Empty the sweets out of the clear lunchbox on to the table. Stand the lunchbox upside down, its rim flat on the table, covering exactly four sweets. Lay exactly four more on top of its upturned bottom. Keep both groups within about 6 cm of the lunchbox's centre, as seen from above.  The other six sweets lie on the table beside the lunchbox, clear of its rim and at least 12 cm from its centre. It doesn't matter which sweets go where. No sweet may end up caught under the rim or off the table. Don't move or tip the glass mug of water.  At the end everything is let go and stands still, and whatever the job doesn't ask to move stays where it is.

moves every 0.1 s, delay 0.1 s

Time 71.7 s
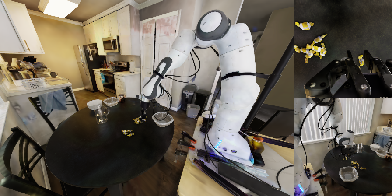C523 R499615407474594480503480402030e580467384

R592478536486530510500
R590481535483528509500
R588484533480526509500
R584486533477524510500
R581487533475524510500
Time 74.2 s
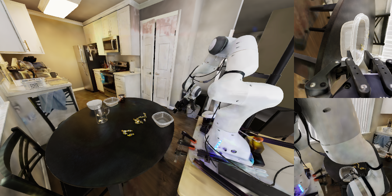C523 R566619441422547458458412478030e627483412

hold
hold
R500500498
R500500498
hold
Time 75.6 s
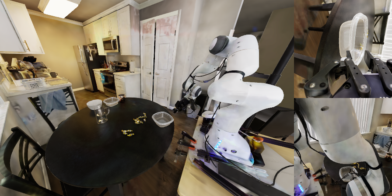C523 R564619440422546459458411479038e627482412

R478517488
R479519489
R481521490
R483521492
R485521494
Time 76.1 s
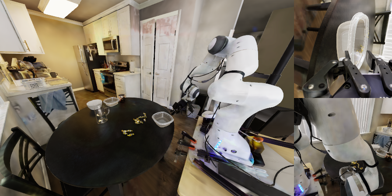C523 R557622435422547459458412480038e625483413

R487519496
R489518497
R492515498
R495513500
R496511501
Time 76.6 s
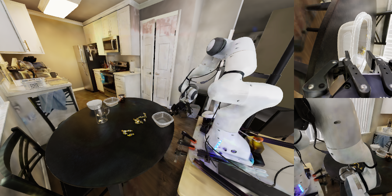C523 R555625434422547459458412480038e624485415

R497510501
R497510501
R497510501
R497509501
R498507502
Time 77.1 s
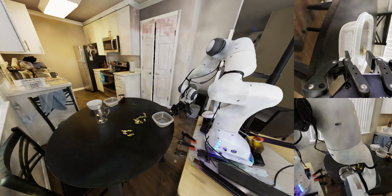C523 R554626434422547459458412479038e624486415

R499504503
R501502503
R502501503
R502500501
hold
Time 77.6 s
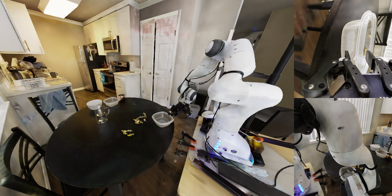C523 R554628435422547459458412478038e624487416

R500498499
R500498499
R500498499
R500498499
R500498499
R500498499
R500498499
R500498499
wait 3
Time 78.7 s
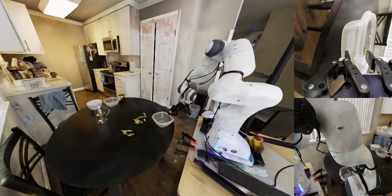C523 R554628434422547459459412478038e624487416

R500499500500500500462
R500498500500500500462
R500498500500500500466
R501498500500500500475
R501498500500500500485
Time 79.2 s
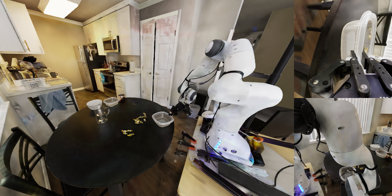C523 R554627434422547459459412478010e624487416

R501498500500500500490
R499481499498501499490
R497464497496501499490
R487459488484507494490
R477460479473512490490
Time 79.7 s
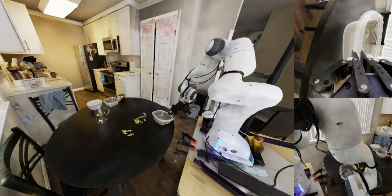C523 R553621435420544458459410483010e622484414

R467469469462516486490
R460478463456517484490
R458484461453517483490
R457486462451517483490
R457487465450517482490
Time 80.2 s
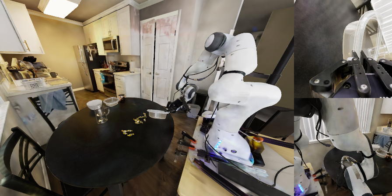C523 R539611424418535455448423536010e616479411

R457486466449516482490
R456486468449515481490
R455485469449514480490
R454484470449512479490
R453482470449511478490
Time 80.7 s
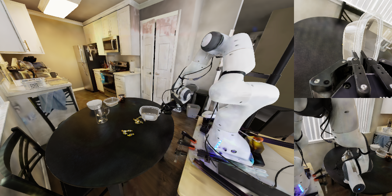C523 R522605414415523453448471580010e609479411

R453482471449510477490
R453482472449510476490
R452484474450509474490
R452486475450509473490
R451490477451508471490
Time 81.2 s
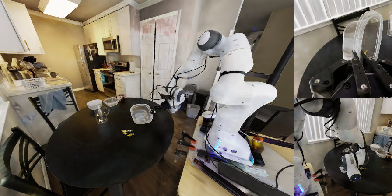C523 R503598405414516452460537584010e600479410

R451494479452507470490
R449500482453507469490
R447504484453507469490
R447509486453508469490
R446513487454508470490
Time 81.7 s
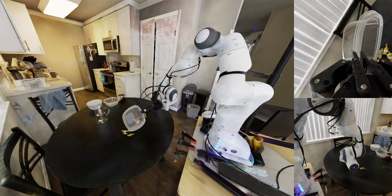C523 R483595397415516450491589544010e590479407

R452516489459507474490
R458517491464507478490
R472515496475505484490
R483513500484504490490
R491511502491502494490
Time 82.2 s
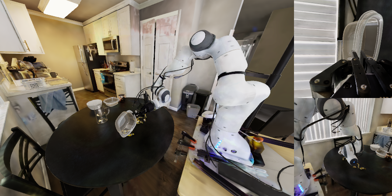C523 R472597393416516449511598513010e584482408

R494509503495502496490
R496508502496501496490
R496508502497501496490
R496506501497501497490
R497503500
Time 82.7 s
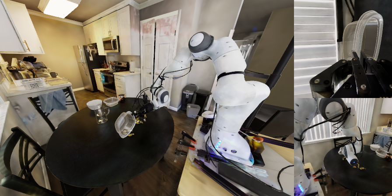C523 R471599394416518449515598509010e583484409

hold
hold
R502499501
R502499501
R502500499
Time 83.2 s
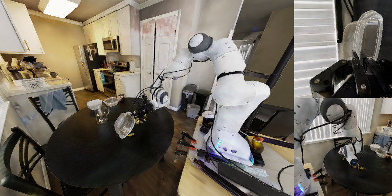C523 R470599395415517450515599508010e584485410

R502500498
R502500497
R502500497
R502500498
R502500498
R502500499
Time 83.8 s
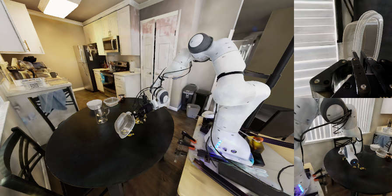C523 R470599395415517450515599508010e584485410

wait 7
R493505496
R485510491
R481517489
R477522488
R485527496502501500490
